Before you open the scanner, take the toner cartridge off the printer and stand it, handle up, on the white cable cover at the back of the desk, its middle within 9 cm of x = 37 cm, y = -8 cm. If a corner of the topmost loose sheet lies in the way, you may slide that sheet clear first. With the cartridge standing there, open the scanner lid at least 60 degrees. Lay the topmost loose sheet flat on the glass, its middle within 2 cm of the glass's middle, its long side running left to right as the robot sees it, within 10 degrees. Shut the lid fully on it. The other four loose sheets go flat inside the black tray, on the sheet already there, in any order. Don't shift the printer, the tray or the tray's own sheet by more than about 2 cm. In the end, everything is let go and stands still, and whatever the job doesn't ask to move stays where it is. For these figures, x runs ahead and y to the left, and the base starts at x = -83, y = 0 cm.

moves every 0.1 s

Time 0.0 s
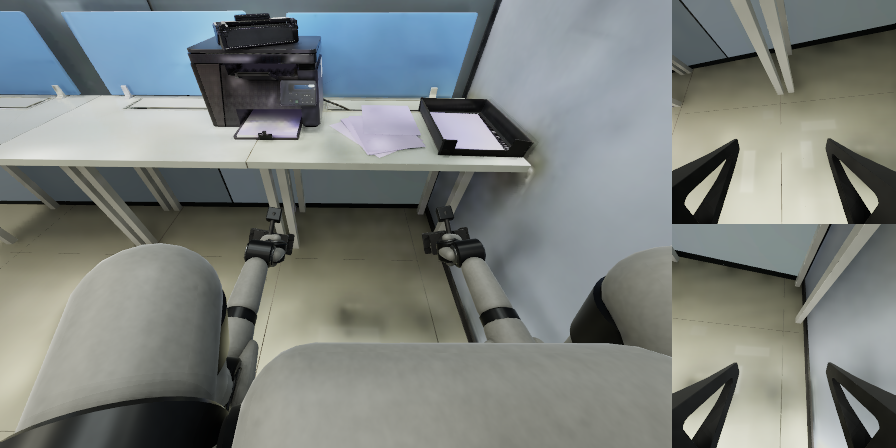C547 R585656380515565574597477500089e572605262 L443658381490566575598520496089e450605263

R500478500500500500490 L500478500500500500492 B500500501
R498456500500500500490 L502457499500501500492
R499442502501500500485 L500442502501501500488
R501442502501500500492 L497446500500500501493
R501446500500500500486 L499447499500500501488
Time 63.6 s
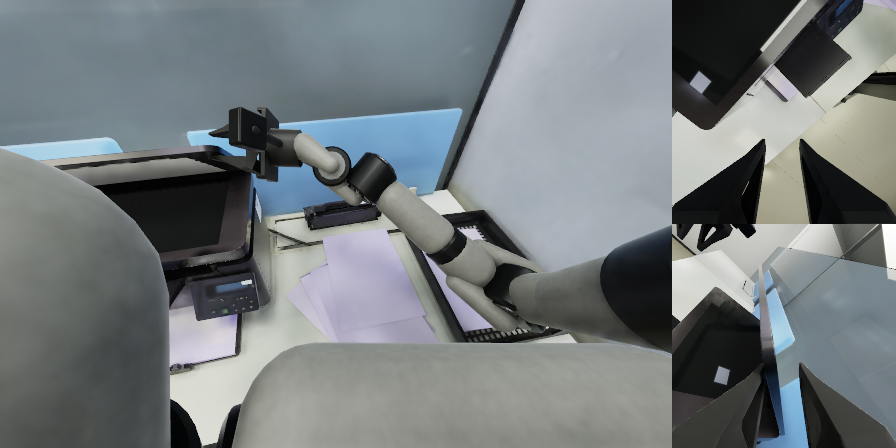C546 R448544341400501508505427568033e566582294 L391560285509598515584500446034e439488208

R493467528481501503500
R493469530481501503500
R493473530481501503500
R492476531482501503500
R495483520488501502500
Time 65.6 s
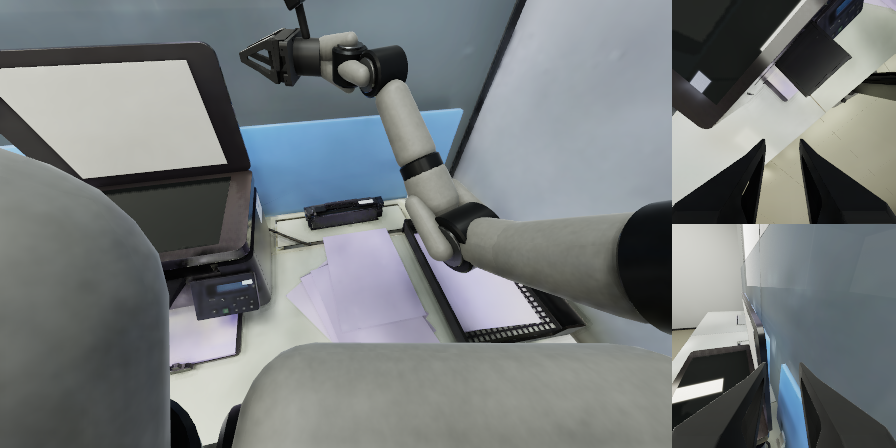C546 R457523383401499516516494598033e546564308 L391560285509598515584500446034e439488208

R541472506500498499506
R546461508501500500510
R544460507501499500507
R525477502
R509492501
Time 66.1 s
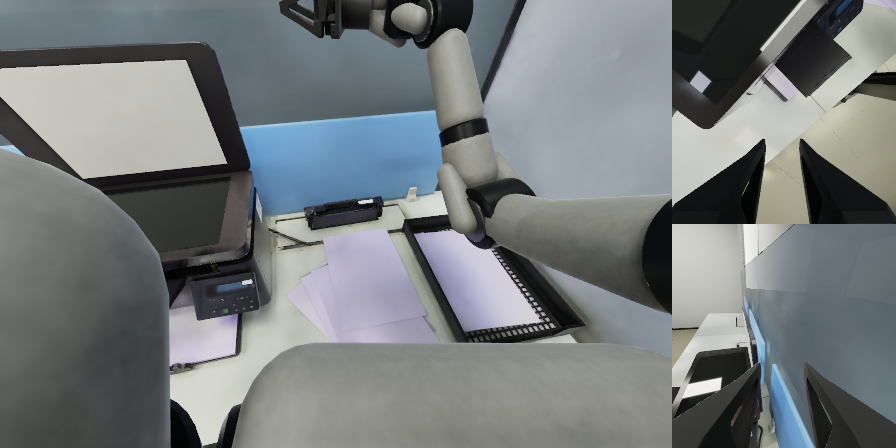C546 R477506387401499516516491598044e554556311 L391560285509598515584500446034e439488208

R497504498
R499504498
R500503499
R500502499
R499501498
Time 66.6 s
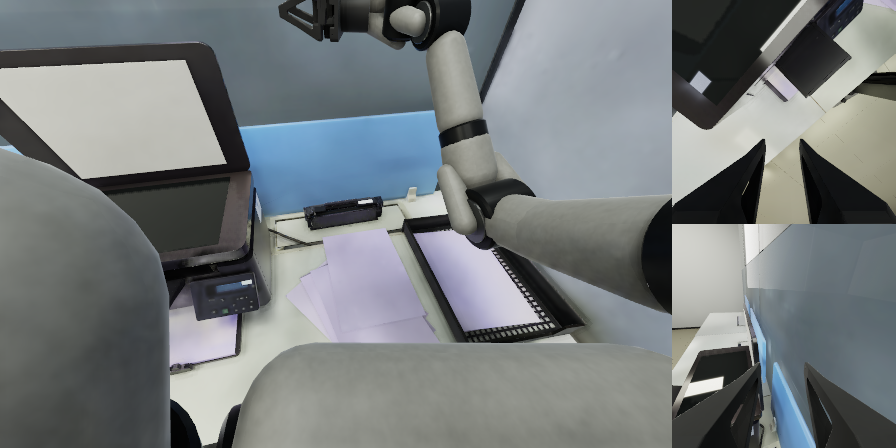C546 R477508387401499515515492599044e554556311 L391560285509598515584500446034e439488208

hold
hold
hold
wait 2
L511498510501501498500
L522497521501501496500
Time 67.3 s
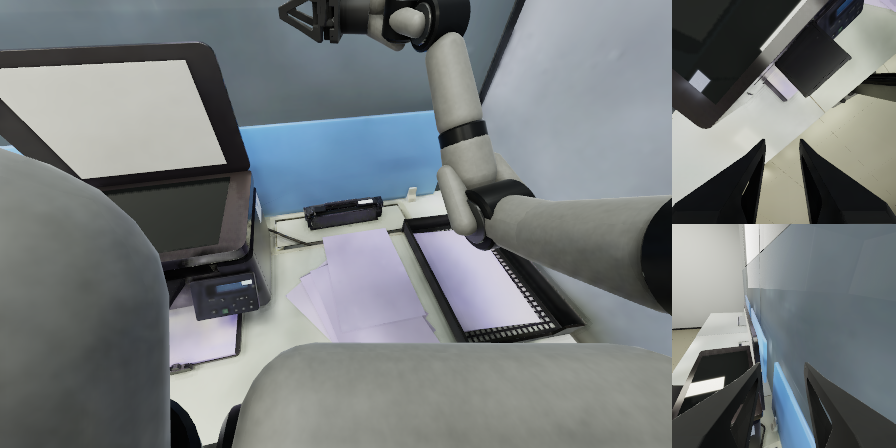C546 R477508387401500515515493599044e554556311 L392560285510598515585499447034e438488208

L530497528501502495500
L524497524502503496500
L522498521501502496500
L525497524501502496500
L532497530502504495500
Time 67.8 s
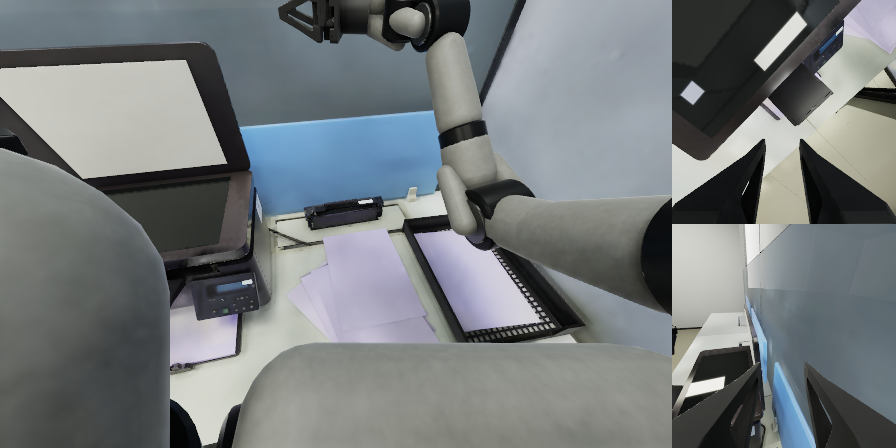C546 R477508387401500515515493599044e554556311 L403559297517597517583495445034e434488212

L525499521501503495500
L523497520501502496500
L526497524501502496500
L532498529501503495500
L524499520501503496500
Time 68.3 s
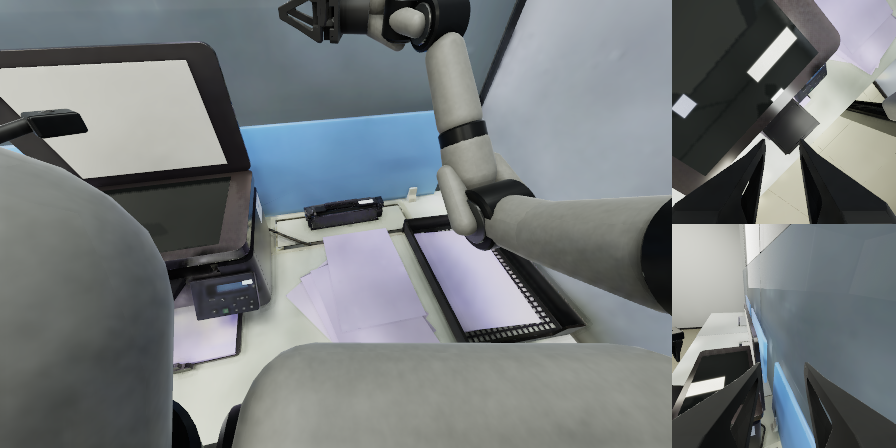C546 R477508387401500515515493599044e554556311 L415558307525595518581490443034e428490218

L524499518501503496500
L529498522501503496500
L534498526502504496500
L526500518501504497500
L525500516501504499500
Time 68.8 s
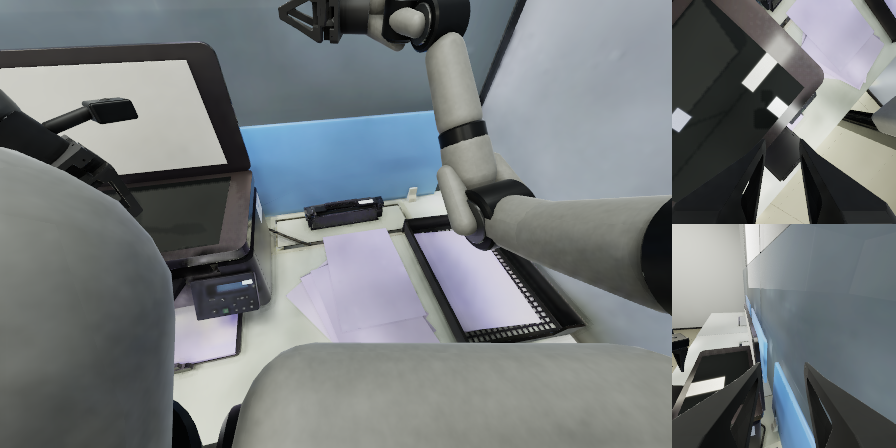C546 R477508387401500515515493599044e554556311 L425558316530594518579487440034e423493225

L530499519501504499500
L538499522501506498500
L527500515501504499500
L526501514501505500500
L532501516502506500500
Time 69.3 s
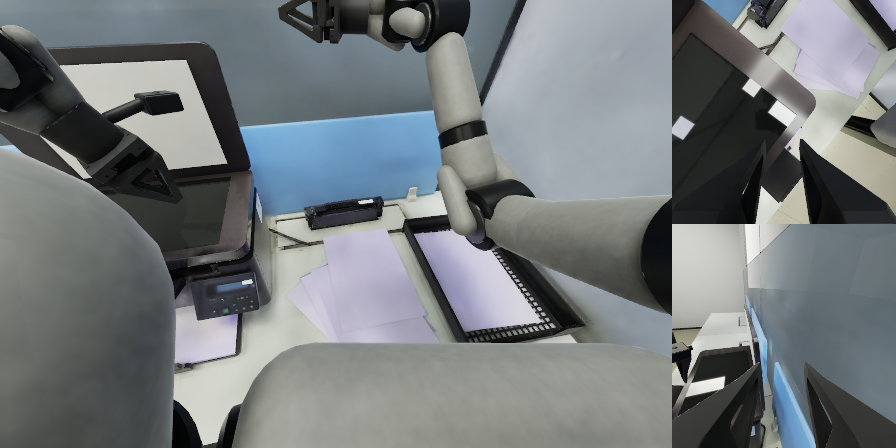C546 R477508387401500515515493599044e554556311 L437559325530593519575489435034e419496233

L539501519502507500500
L530501512501505500500
L528500513501505500500
L532501514501506501500
L539501518502507501500
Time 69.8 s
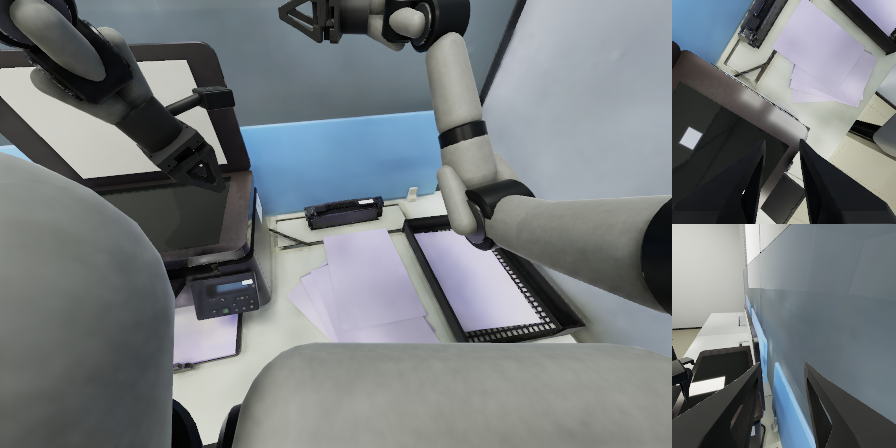C546 R477508387401500515515493599044e554556311 L452560332530594519570492429034e415501245

L529501512501505500500
L528501512501506500500
L530501515502506501500
L537501519503507501500e505509535
L528500512501505500500e506504524
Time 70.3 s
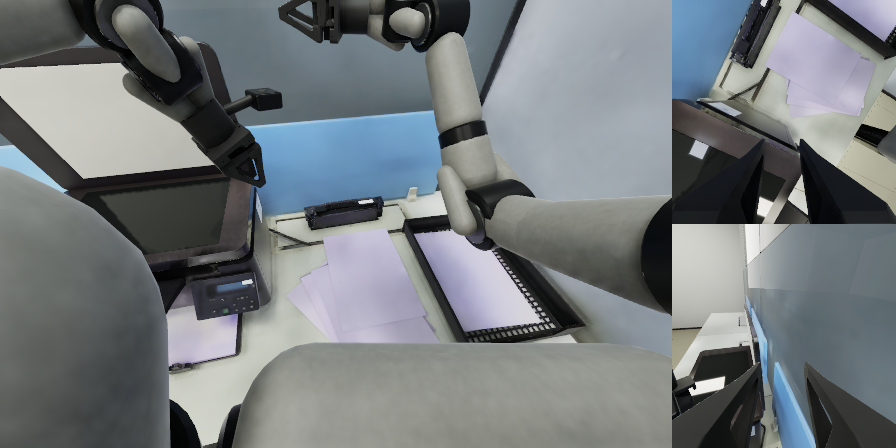C546 R477508387401500515515493599044e554556311 L466563339531594517563494423034e415507260

L527497512502505501500
L530495517504505502500
L536499519503506501500
L529499512501506500500
L526502513501506501500
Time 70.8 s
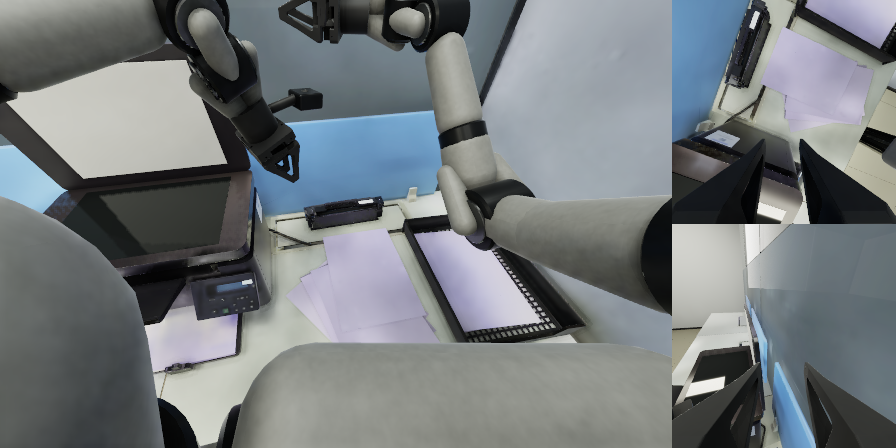C546 R477508387401500515515493599044e554556311 L479564346529594518557498418034e419511274

L527506517502506501500e515503525
L533508518502507500500e518503527
L531512517502508501500
L527515520502508501500
L525520516500508500500
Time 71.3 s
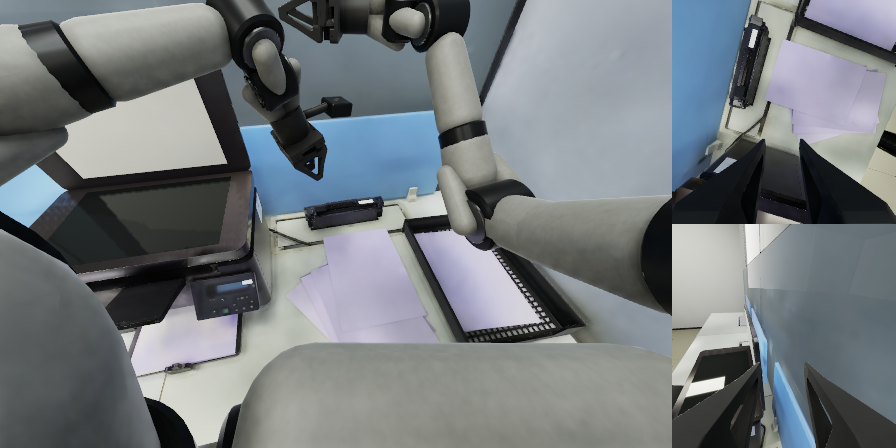C546 R477508387401500515515493599044e554556311 L490570355529594518549502413034e426515285

L522523514500508499500
L519528514500508499500
L516531514499508500500
L512520508499505500500
L512519508499505499500
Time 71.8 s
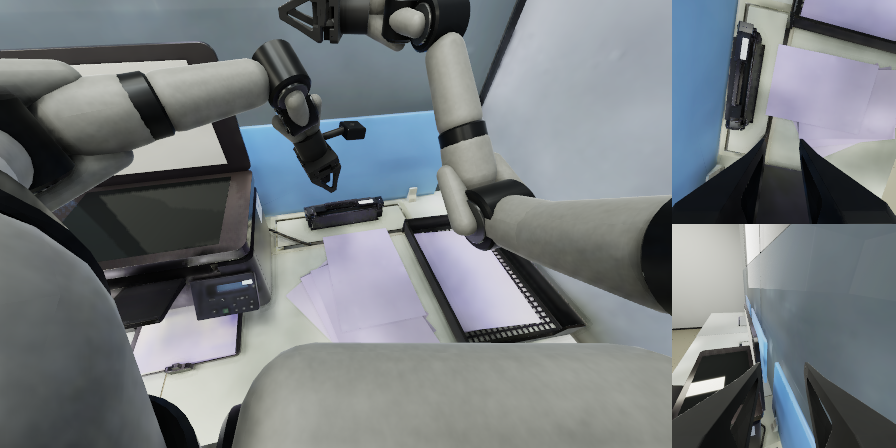C546 R477508387401500515515493599044e554556311 L496583362530594515539502408034e431522292

L512524512500507499500
L514531514499508500500
L512523507499506500500
L513521508500506499500
L513525511500507499500
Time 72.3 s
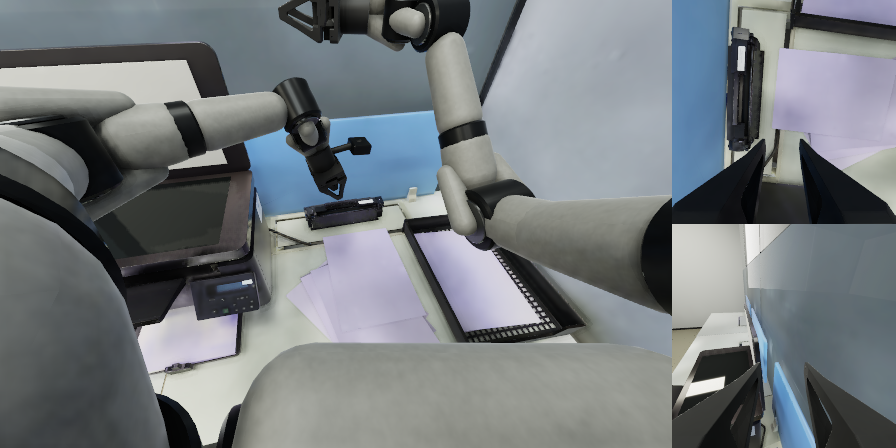C546 R477508387401500515515493599044e554556311 L501595369532594513530503405034e436527297

L514532513499507499500
L512524506498505500500
L512523506499504500500
L512527508499504499500
L512532508499504499500
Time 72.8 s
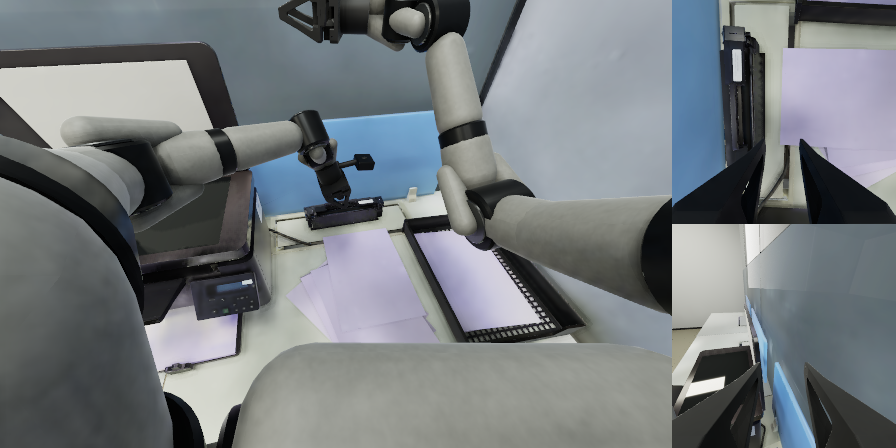C546 R477508387401500515515493599044e554556311 L504609375532594510523503403034e442535302

L509525503498504499500
L509519501
L507517502
L506516503
L506515501
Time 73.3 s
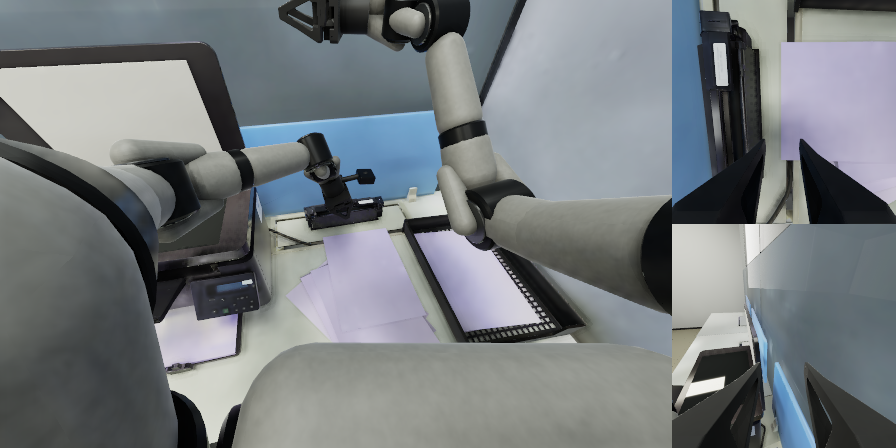C546 R477508387401500515515493599044e554556311 L506620377533594508520501402034e446541304

L505510502
L505507502
L504506502
L504506502
L504505502
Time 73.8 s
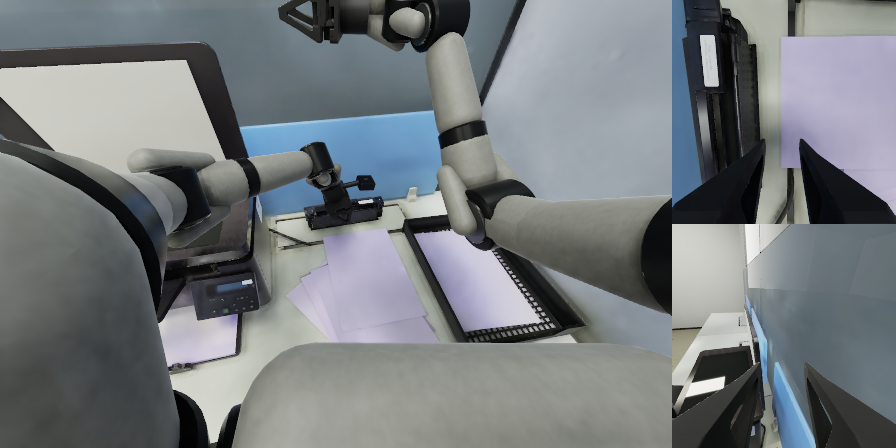C546 R477508387401500515515493599044e554556311 L507625377533594507520500402034e448544305

L505505502
L504503502
L503500501
L503497501
L503497502
L503497502
L502497501
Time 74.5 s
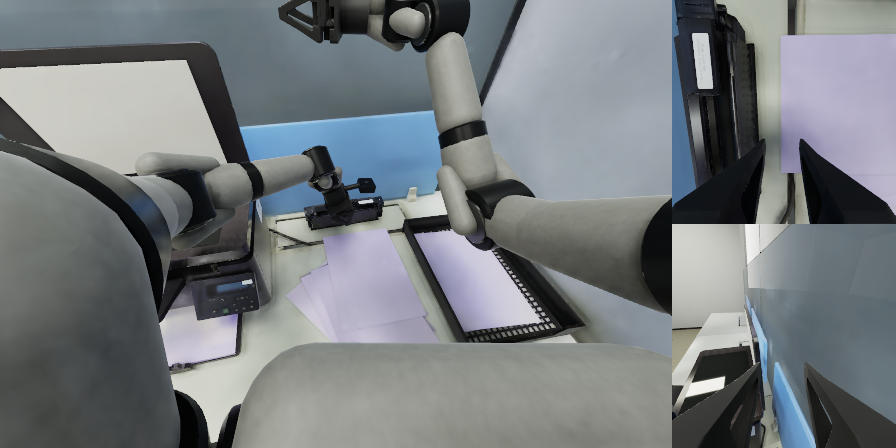C546 R477508387401500515515493599044e554556311 L508626377533594507520500402034e449545305

L502497501
L501497501
L500498501
L501498500
L501498500
hold
L501510500
L502519500
L502518498
L501517497
